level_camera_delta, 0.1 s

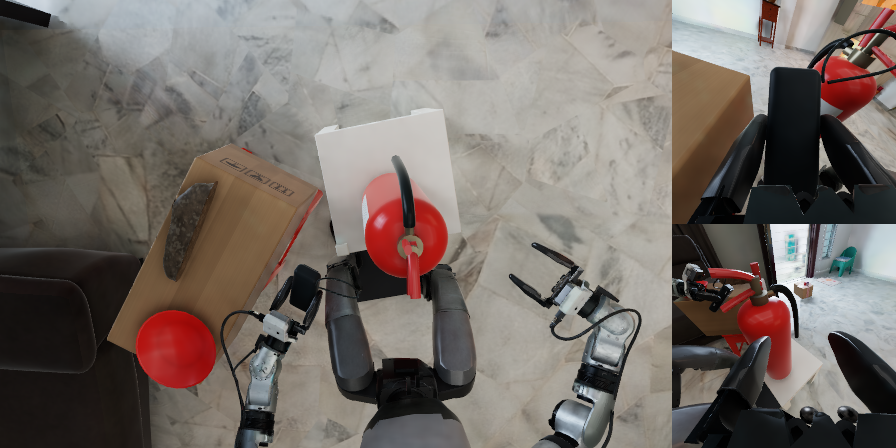R 313 913 -276, -80 31 51, 53 -3 85, 60. L -94 1003 -360, 43 34 84, 90 -28 -34, 53. Camera 1757, -3 97 -22, 100 3 0

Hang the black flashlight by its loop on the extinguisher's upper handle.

R500500500500500500501 L531486493518498495458
